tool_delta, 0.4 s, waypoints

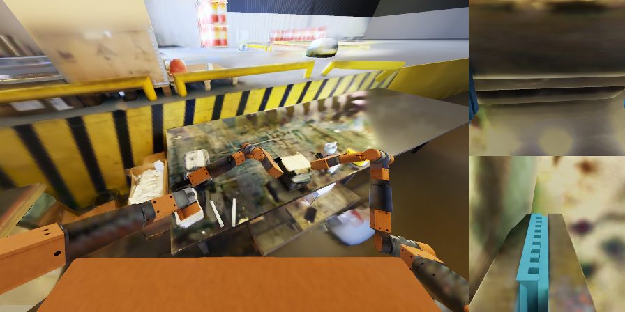R 446 567 547, -29 77 57, 93 7 37, 0. L 249 565 509, 69 70 18, 27 -1 -96, 64. Base. Camera 704, -1 67 74, 100 2 0

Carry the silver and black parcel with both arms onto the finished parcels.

R495502502499500499500 L502503508500501500501 B500500500
